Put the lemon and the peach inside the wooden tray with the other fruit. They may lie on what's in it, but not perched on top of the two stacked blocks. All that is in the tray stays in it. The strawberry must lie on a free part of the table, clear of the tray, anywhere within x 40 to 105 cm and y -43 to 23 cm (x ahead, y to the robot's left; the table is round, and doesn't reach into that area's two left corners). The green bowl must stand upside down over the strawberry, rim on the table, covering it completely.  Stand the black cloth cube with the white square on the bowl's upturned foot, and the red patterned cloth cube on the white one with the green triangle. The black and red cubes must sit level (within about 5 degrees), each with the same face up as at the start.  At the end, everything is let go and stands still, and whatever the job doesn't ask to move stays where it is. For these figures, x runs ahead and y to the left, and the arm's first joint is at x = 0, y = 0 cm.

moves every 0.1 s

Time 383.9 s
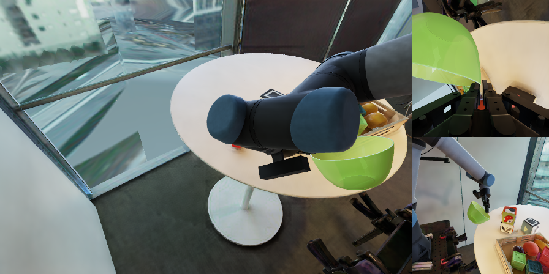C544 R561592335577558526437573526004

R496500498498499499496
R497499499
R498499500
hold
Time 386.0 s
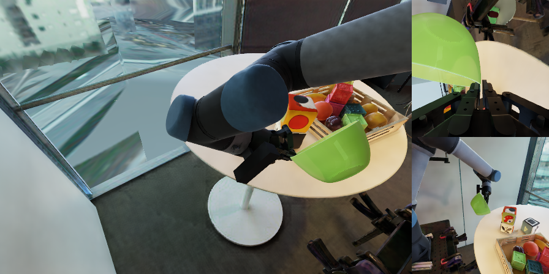C544 R547591330583553514448584489004

R489500497491498496496
R488501498489497495496
R484501497487496495496
R485500498486496494496
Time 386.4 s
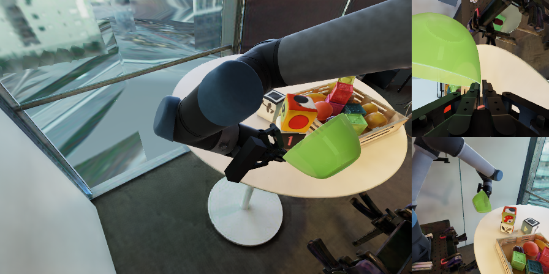C544 R543591330586550509453585475004

R484500498486496494496
R486500499486496494496
R486501499486496494496
R486500500485495493496
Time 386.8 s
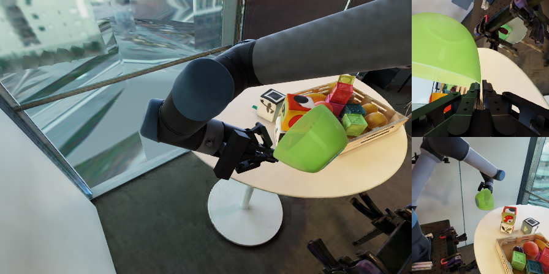C544 R537591329589545505461582458004

R488501500487496495496
R488501501486496494496
R488501502484495493496
R485501505480494491496
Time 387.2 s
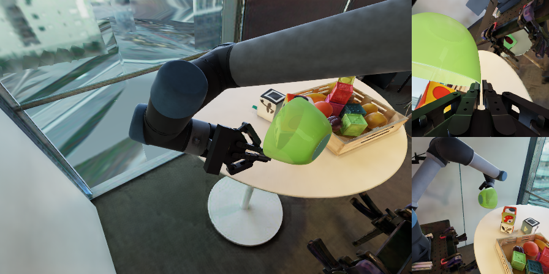C544 R533591330592539503470575440004

R487502505480494492496
R488503507480494492496
R490504507480494491496
R491505508480494491496
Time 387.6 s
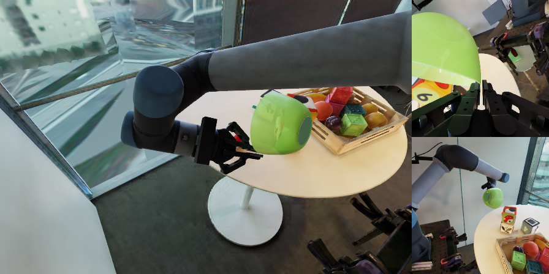C544 R529591332595531501481561423004

R492506509480494491496
R494507510480494492496
R495507510480494491496
R497508510480494491496
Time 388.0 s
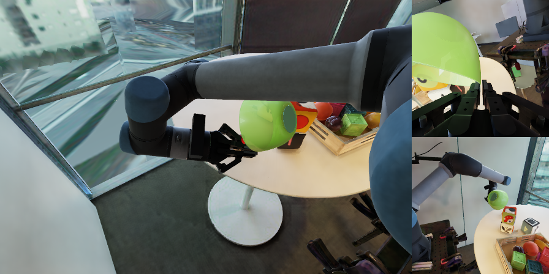C544 R526594336598520502494538408004

R498509511480494491496
R500510512480494492496
R500511512480494492496
R502512512480494491496
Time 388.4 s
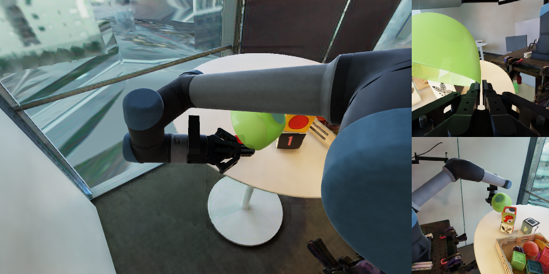C544 R526597340599511506504514401004

R502513511480494491496
R503513510480494491496
R503514510479494492496
R504515508483496493496
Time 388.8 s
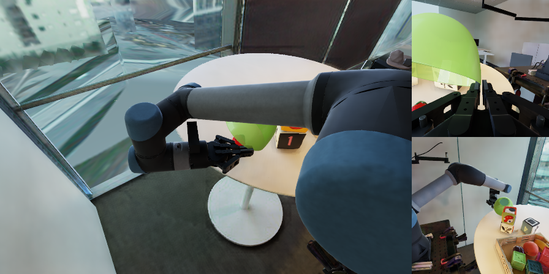C544 R527602343599503511512488401004

R504516507487497494496
R503511504494498497496
R501512503497499499496
R501513501
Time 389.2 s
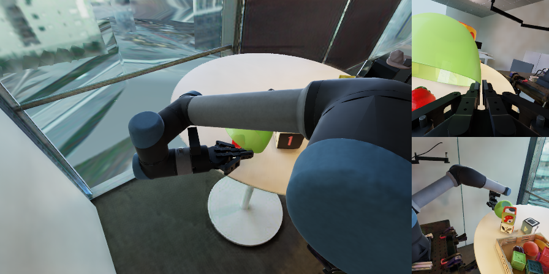C544 R527606344599500513513479403004

R500511500
R501509500
R501508501
R501507501
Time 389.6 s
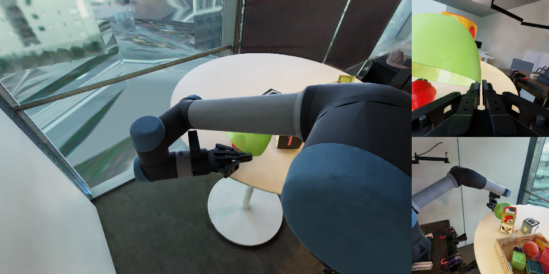C544 R527609344599500513513479403004

R501505500
R501503500500500500522
R501504501500500500522
R499507500499500508522
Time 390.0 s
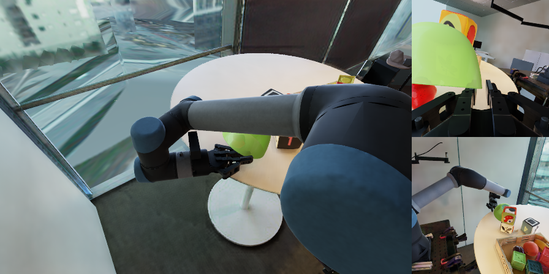C544 R527610344599501513513479403021

R498510500498500516511
R496511500497500522500
R495509500496500523500
R492508499496500523500
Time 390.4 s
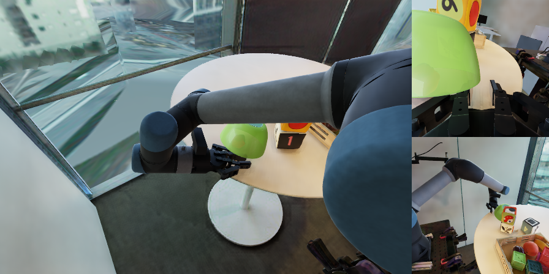C544 R526614344596523513518480404026

R490506499496500523500
R487504499498500521500
R485501499498500518500
R486500498498500515500
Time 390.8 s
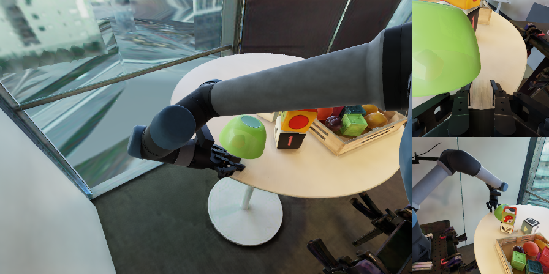C544 R521617343586550512524482405026

R486499498499500510500
R486498498500500506500
R484497499500501503500
R484498498499501503500
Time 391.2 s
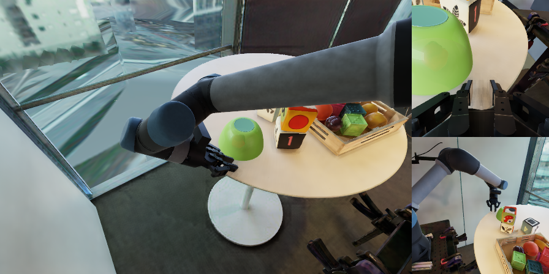C544 R516617343582556511525483405026

R484500498499500503500
R489501498
R489501498500500503500
R487501498500500504500
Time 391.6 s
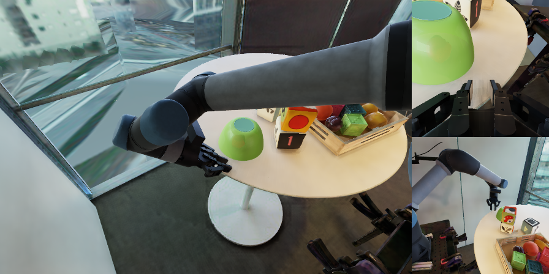C544 R511616342580559511525483405026

R483500497500500505500
R483500497499500504500
R483500497499500504500
R489501499
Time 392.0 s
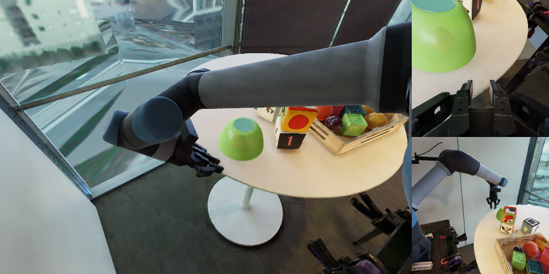C544 R505616341577564510526484405026

R493496499500500503500
R496490499500500503500
R494485499500500505500
R494484500499500505500
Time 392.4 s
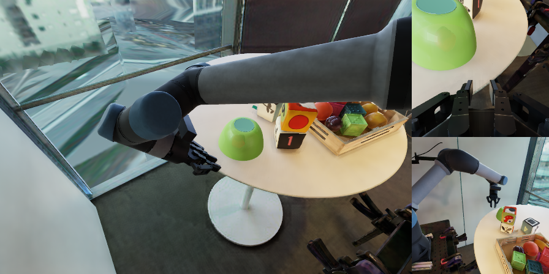C544 R503614341574566510527484405026

R494483500499500505500
R495482500499500505500
R495482500500500505500
R497482500500501505540
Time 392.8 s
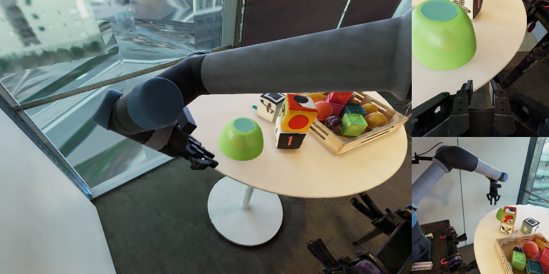C544 R501608340570571509528485405027

R498482501500501504540
R499481501500500505540
R498481501500500505540
R498480501500500505534
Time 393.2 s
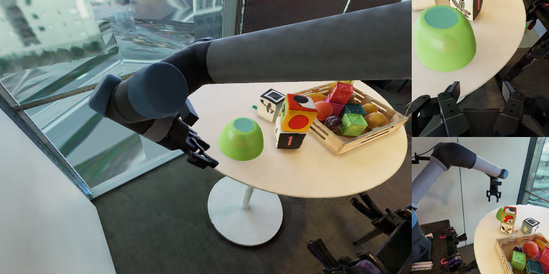C544 R500603340566574509529486405069

R498480501500501505522
R499483501500500504510
R501483501500500505500
R502482501500500505500
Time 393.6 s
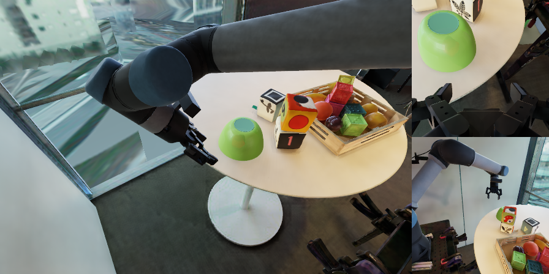C544 R500597340562578508530487405085

R503480501500501505500
R502481502499501505500
R503481502499500505500
R503481501499500505500
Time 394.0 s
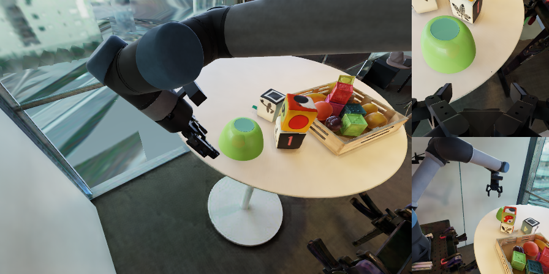C544 R500591340558581507530487406085

R503484501500500504500
R502490501
R501495501
R501497501
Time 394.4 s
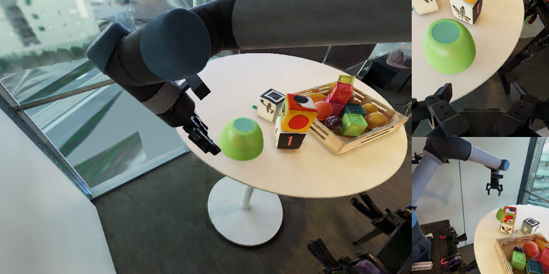C544 R500589340556583507530488406085

R501497501
R501497501
R501497501
R501498501
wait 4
R504502508501504502500
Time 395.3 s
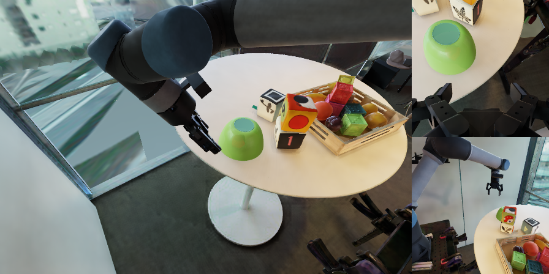C544 R501588341556583507530488405085

R517507531503514507500
R536513562506529514500
R557517590508542521500
R574517606510551524500
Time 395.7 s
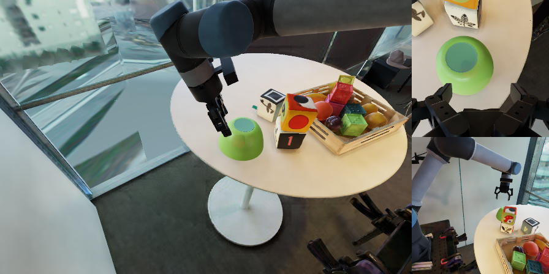C544 R515593364539592496494498400085

R588514611512554526500
R596509605513553524500
R596504590512547522500
R582501569510538517500
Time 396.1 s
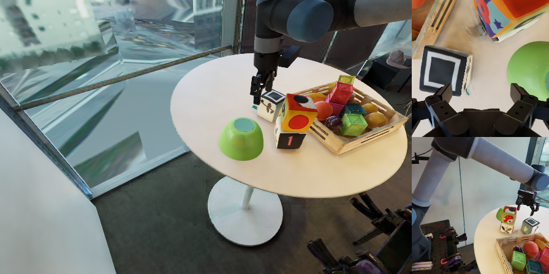C544 R549596399507600496435502424085

R556499542506524511500
R525500518503511505500
R506500504
hold
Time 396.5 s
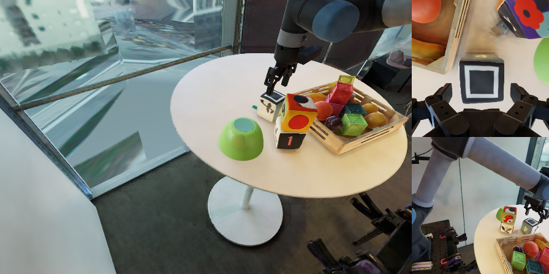C544 R560596407500600500424500435085

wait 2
R500506499
R500512499
R500517499
R499515500
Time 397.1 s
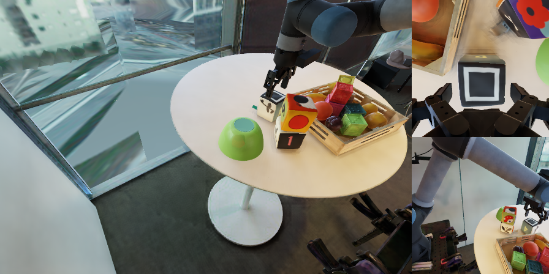C544 R560599407500600501424500435085

R500516500
R500518499
R500522499
R500518499
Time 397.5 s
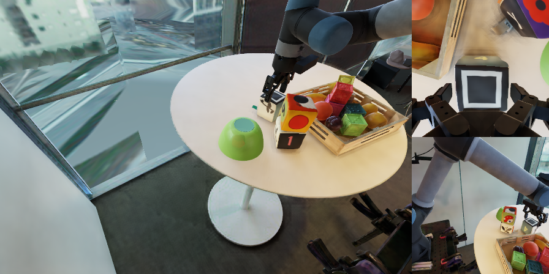C544 R560603407500600501424500435085

R500516499
R500515499
R500515499
R500514499
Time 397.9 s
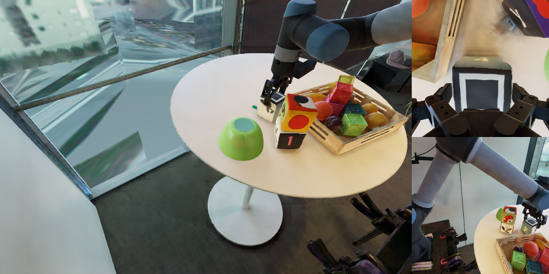C544 R560607407500600501424500435085

R500511499
R500509499
R500507499499500500460
R500506499499500500460
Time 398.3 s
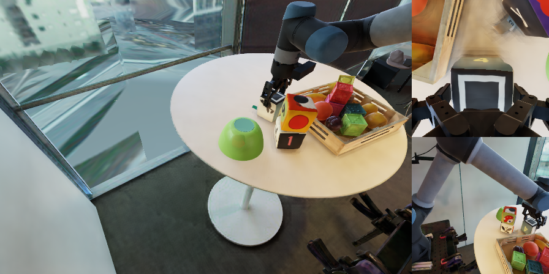C544 R560608407500600501424500435077

R500505499499500500460
R500503499499500500460
R500502499500500500460
R500502499500500499460
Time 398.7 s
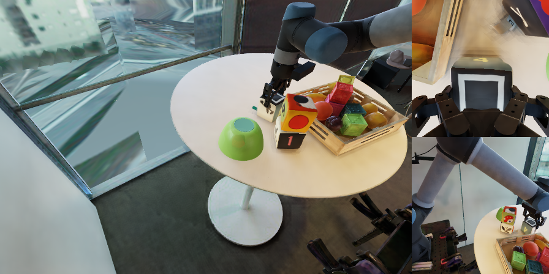C544 R560608407500600501424500435068

R500501499500500499460
hold
R500495499
R500489500
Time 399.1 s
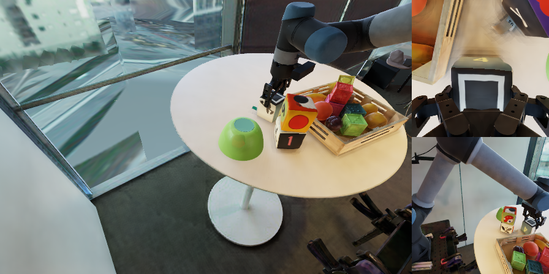C544 R560608407500600500424501435068

R500484500
R500485501
R500484501
R500482501
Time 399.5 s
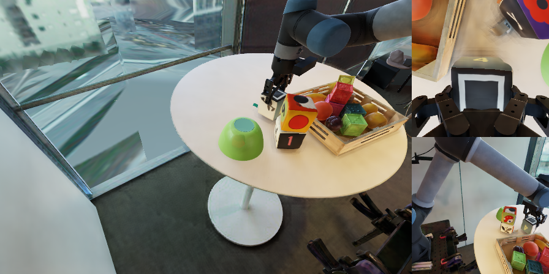C544 R560604406501600500424500435068

R500479501
R500482501
R500487502
R500492502
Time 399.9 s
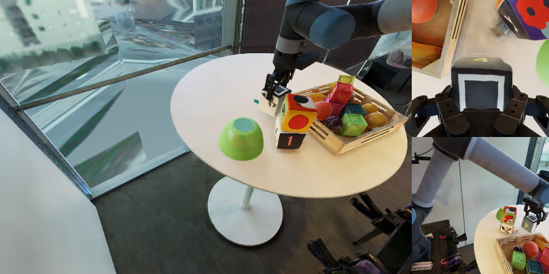C544 R560600406501600500424500435068

R500494502
R500495501
R500495501
R500496501
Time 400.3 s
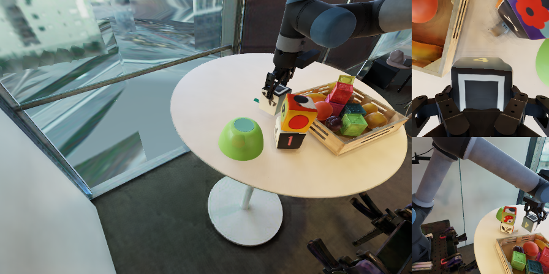C544 R560599406500600500424500435068

R500498501
hold
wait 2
R475484479
R426449429
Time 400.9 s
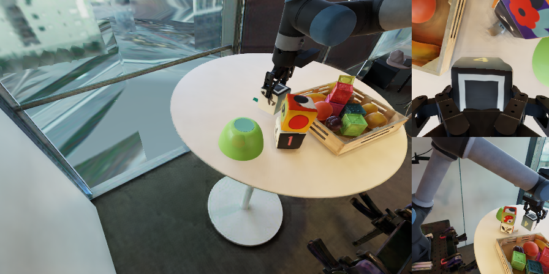C544 R554595402500600500424501435068

R432453433
R421441405
R442454417
R452462428
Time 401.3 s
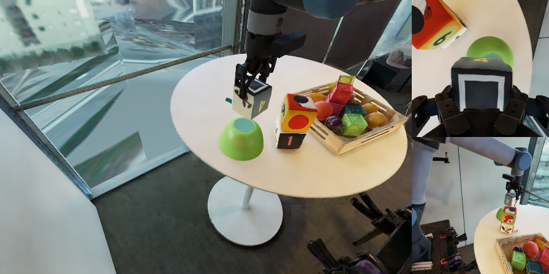C544 R528574372500600501424501435068

R488491478
R500503498
R500503499
R500503499
R500503499
R500502499
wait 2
R499507500
R499513500
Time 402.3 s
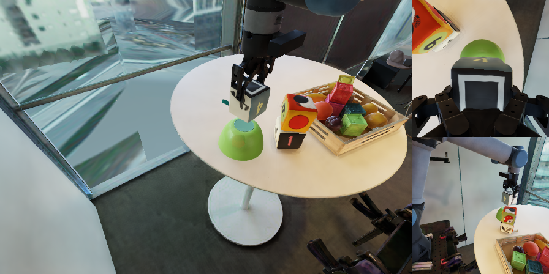C544 R526574369500600501424501435068

R499518500
R500512499
R500512499
R500514499
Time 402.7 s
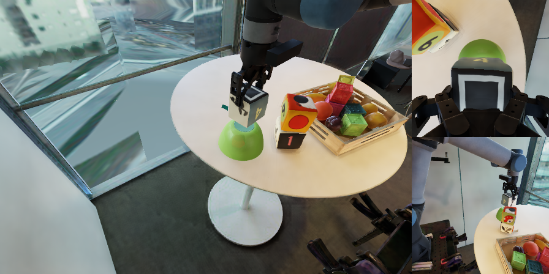C544 R526579369500600501424501435068

R500518500
R500512500
R500510500
R500510500
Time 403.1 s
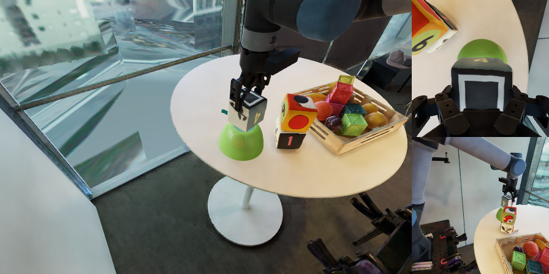C544 R526582369500600501424501435068

R500511500
R500510500
R500507500
R500506500
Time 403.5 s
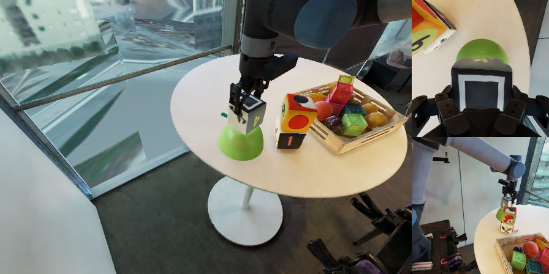C544 R526585369500600501424501435068

R500503500499500500518
R500502500499500500518
R500501500499500500518
R500501501500500500513
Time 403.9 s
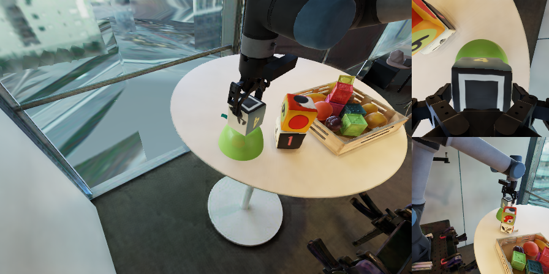C544 R526586369500600500424500435085

R500499501
R500497501
R500491500
R500485500
R500485500
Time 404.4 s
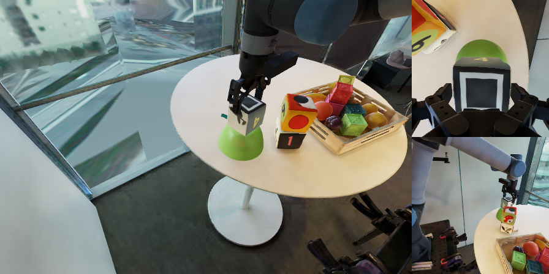C544 R526584369500600500424500435085

R500485501
R500483501
R500483501
R500483500
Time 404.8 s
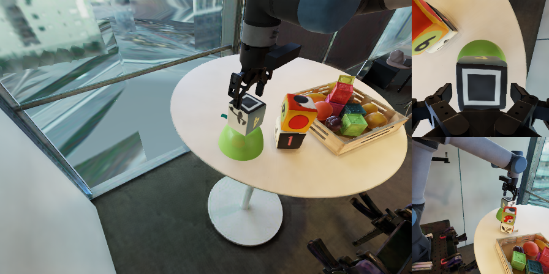C544 R526580369501600499424500435085

R500482500
R500483500
R500482501
R500482500
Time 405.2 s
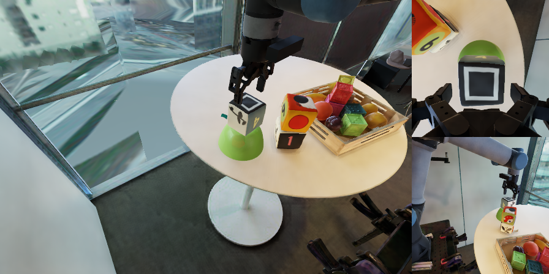C544 R526576369501600499424500435085

R500483501
R500483500
R500481500
R500482500
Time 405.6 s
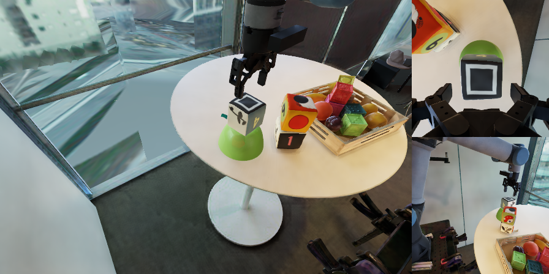C544 R526571369501600499424500435085

R500489500
R500494500
R500495500
R500495500
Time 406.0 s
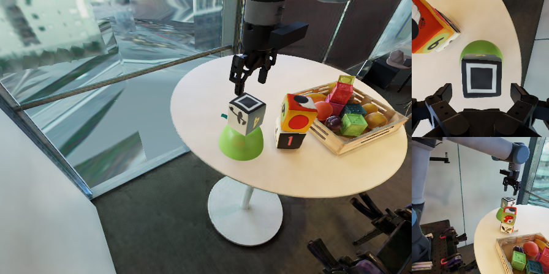C544 R526570369500600500424500435085

R500495500
R500496500
R500498500
hold
